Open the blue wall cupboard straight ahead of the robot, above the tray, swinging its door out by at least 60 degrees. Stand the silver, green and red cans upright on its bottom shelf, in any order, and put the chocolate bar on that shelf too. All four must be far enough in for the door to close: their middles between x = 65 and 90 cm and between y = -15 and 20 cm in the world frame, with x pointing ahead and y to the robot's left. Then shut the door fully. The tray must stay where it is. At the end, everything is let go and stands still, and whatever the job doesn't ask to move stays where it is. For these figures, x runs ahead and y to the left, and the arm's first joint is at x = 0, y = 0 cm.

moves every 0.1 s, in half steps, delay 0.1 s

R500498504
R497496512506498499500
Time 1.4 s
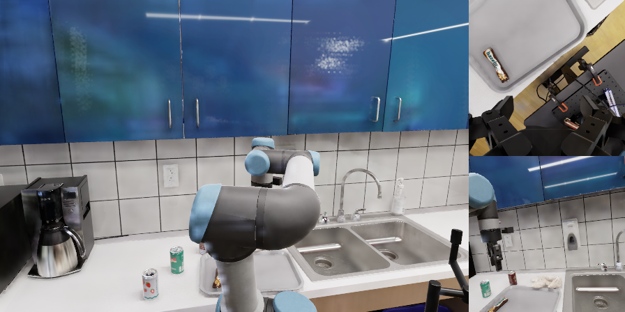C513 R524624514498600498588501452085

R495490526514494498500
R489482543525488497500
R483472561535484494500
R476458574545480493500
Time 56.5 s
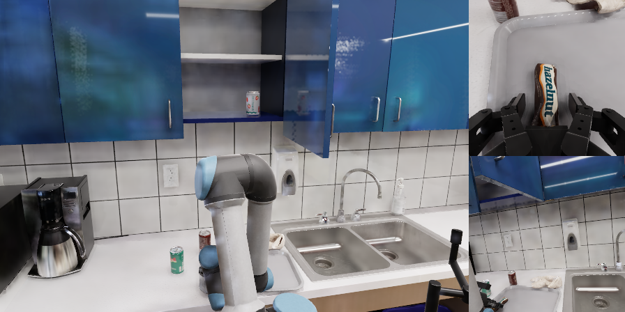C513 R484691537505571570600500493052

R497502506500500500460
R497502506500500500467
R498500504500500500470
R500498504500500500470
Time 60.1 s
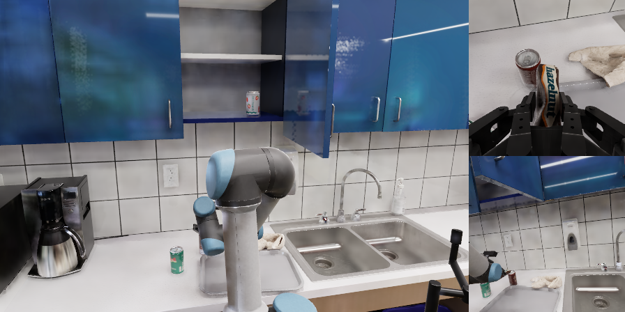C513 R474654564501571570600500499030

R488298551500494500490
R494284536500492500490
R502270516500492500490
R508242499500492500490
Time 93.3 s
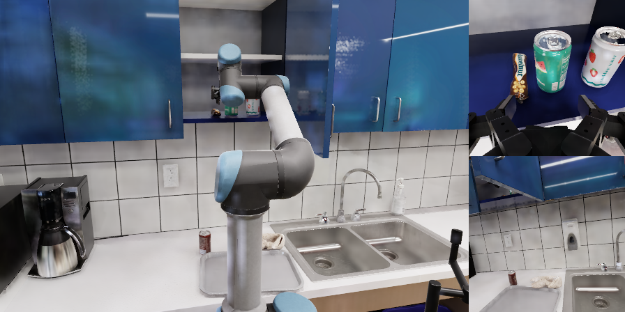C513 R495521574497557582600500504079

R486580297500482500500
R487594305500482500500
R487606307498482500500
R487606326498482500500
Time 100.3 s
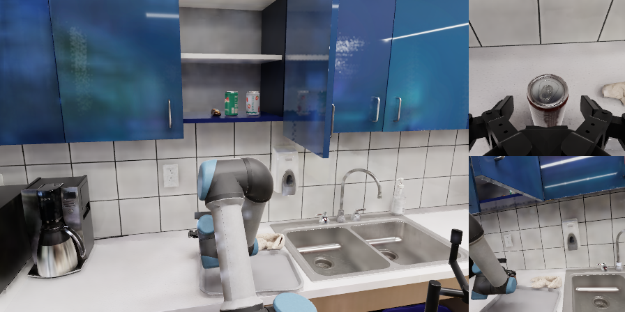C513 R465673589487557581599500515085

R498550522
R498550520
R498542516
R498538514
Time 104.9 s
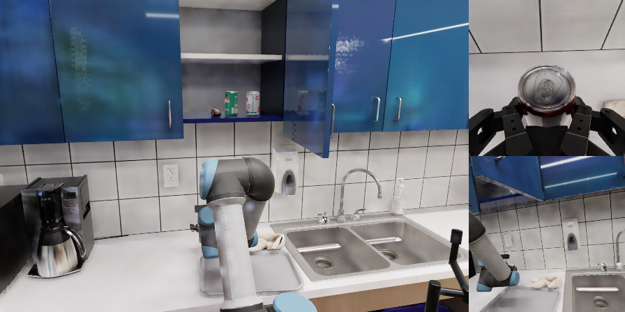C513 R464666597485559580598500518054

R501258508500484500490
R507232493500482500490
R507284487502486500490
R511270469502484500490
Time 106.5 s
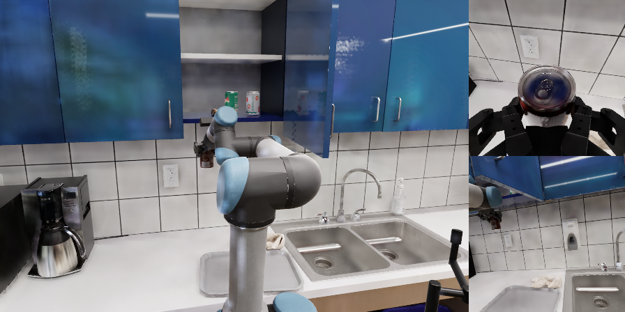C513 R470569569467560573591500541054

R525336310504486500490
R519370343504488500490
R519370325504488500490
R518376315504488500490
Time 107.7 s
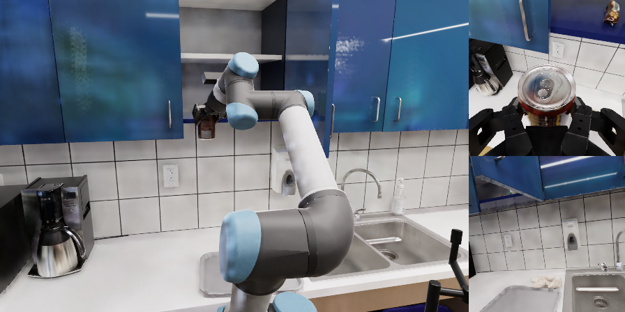C513 R476532515457558569585501552054

R502488478
R502490484
R502492486
R501492488
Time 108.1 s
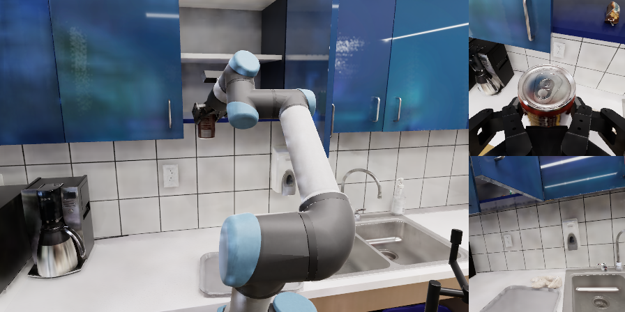C513 R476531513457558569585501553054

R501494492
R500496496
hold
hold
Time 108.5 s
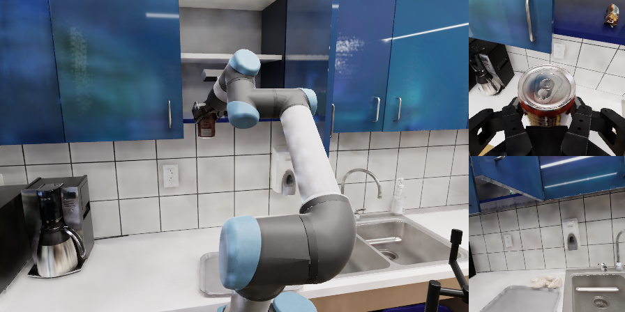C513 R476530512456557570585500553054

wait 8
R498496514
R499480544498504498490
R498458594498510498490
R496438652498516498490
R487426710498522498490
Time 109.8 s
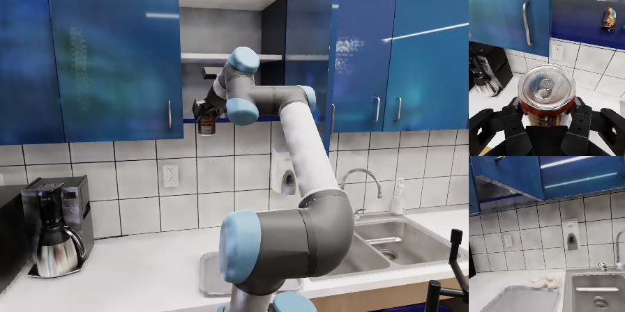C513 R476527516458557570586500552054

R478426759498526500490
R479446715498522500490
R470458738498524500490
R461476749498524500490
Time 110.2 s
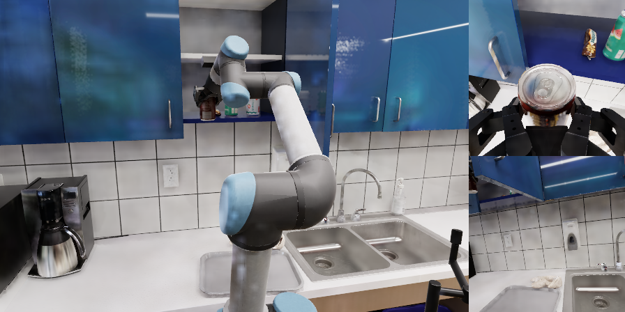C513 R475518542465558574590500543054

R466486700500520500490
R459500711500520500490
R456514704500520500490
R455522692500518500490
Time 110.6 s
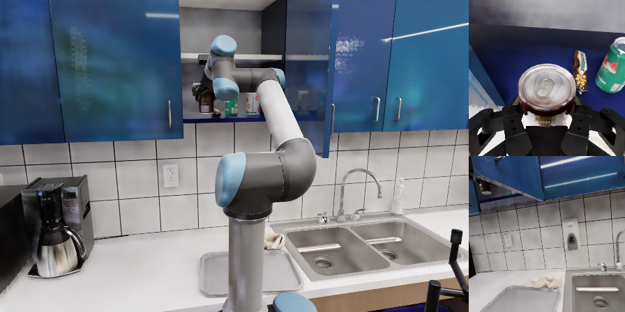C513 R471515567472558577594500535054

R461524659500516500490
R470522609500510500490
R481518568500506500490
R488512537
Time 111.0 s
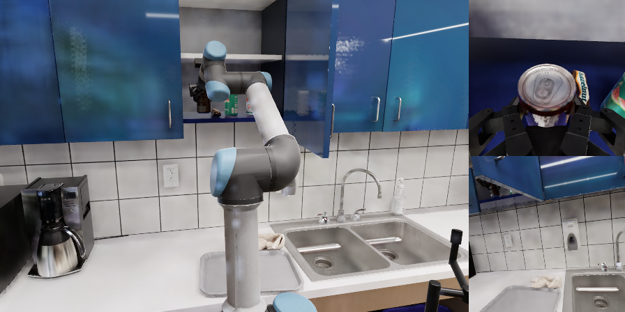C513 R467517587477557579596500529054

R492510519
R495508511
R495506508
R497506506
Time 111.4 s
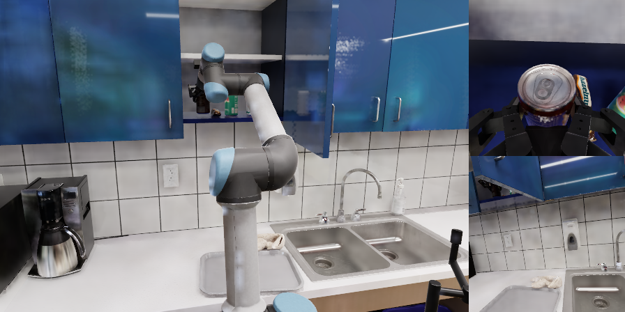C513 R466518590477557579596500528054

R498504504
hold
hold
hold
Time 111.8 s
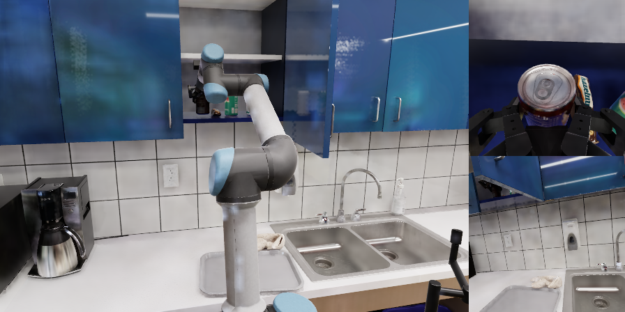C513 R465519590477558579596500528054

hold
R500502498
R500506498
R500508498
R502510498
R502508496
R503504494
R503500490
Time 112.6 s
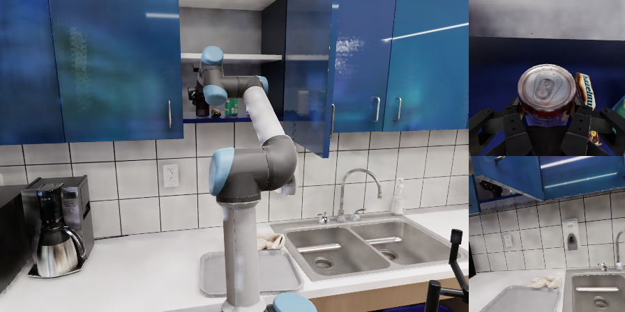C513 R465521591477558578596500528054

R503498490
R503498490502500500525
R503496490500500500525
R503494488500500500525
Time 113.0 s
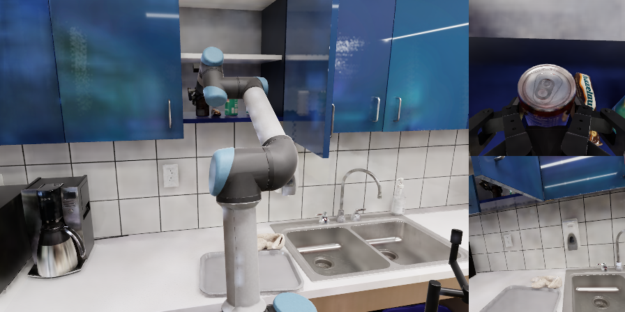C513 R465521591477557579596500528054

R503492488500500500525
R505486487500500500525
R506480485500500500512
R506480485
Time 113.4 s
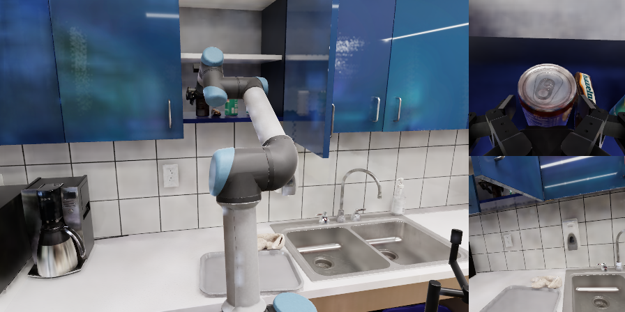C513 R465521591477558579596500528079

R503482486
R503486488
R503490490
R503492492
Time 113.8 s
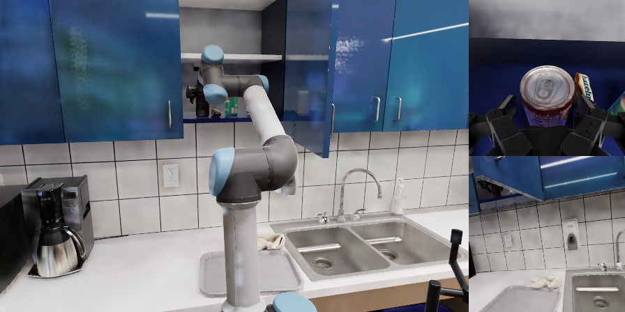C513 R465519590477558579596500528079

R503494494
R503494494
R503494494
R503494494
R503494494
R502494496
R502496498
R500500500
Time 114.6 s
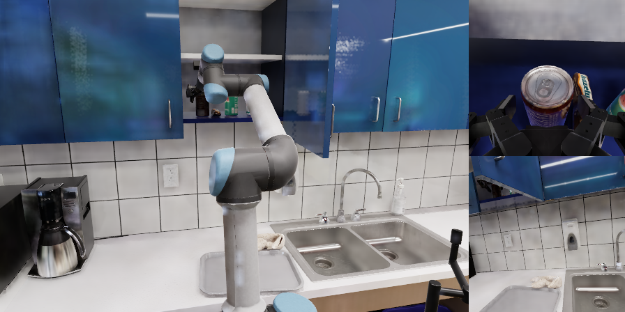C513 R466519589477558579596500528079

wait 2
R500500500502502502500
R503498494504504504500
R509494487507506509500
R515490477512510515500
R522488464516512522500
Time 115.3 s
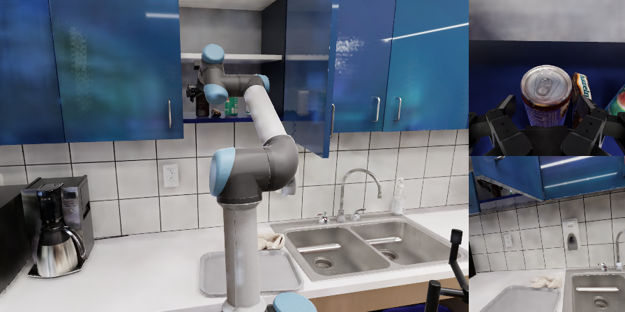C513 R466518589477556580596501527079

R527488451521516528500
R535490437526518535500
R541496422530518541500
R547504404533518546500
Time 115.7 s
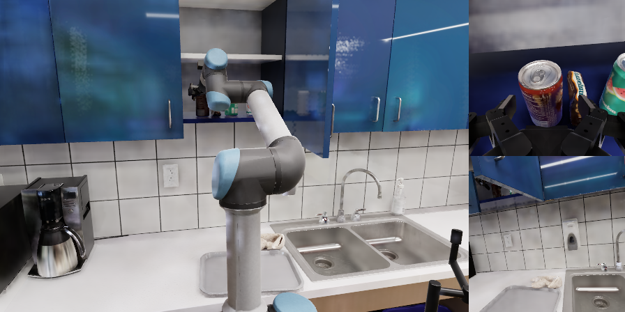C513 R469517583477547585597510521079

R550514389535518550500
R552524373537516552500
R553536361536514554500
R554548351536512554500
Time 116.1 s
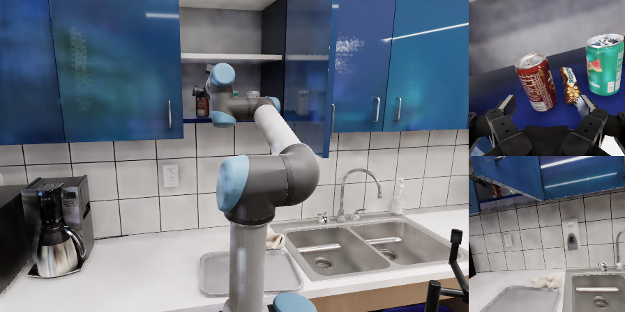C513 R475517571476529593595527516079

R553558343537510552500
R551568341535508550500
R549574342535506548500
R545576348531504544500
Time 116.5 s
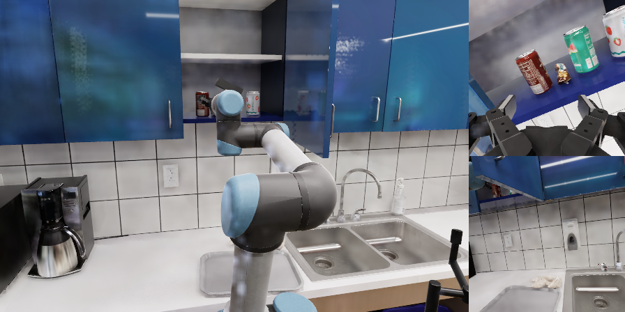C513 R481523552476509597588544518079

R539576359528502539500
R533570377524500535500
R527560400519500528500
R518546428514500520500
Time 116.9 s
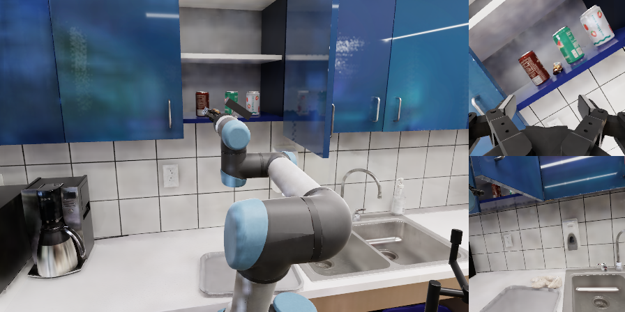C513 R486532535477493597580556523079

R511530453509500513500
R507518475505500507500
R503510488
R500506496
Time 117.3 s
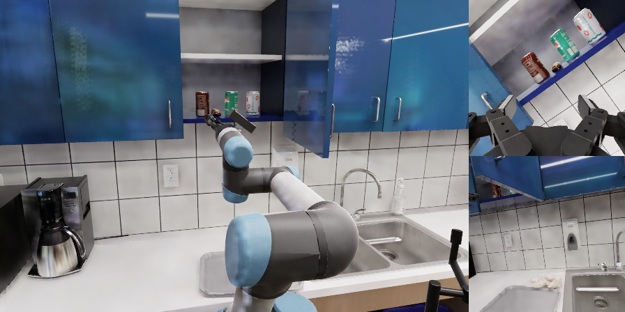C513 R488536528478487597576560526079

hold
hold
hold
hold
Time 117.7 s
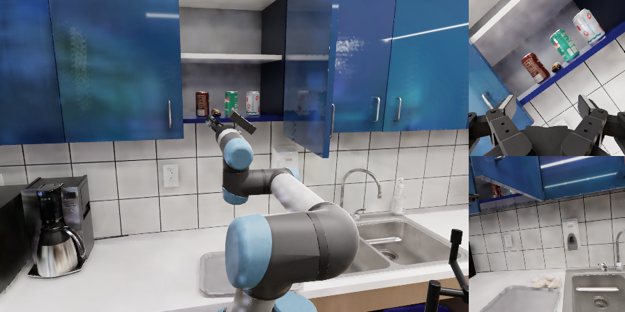C513 R488537528478486596576560526079

hold
R504504504500500502500
R512508515499504508500
R525516529500506516500
R543524547501512526500
R565538565502516536500
R586550580505520547500
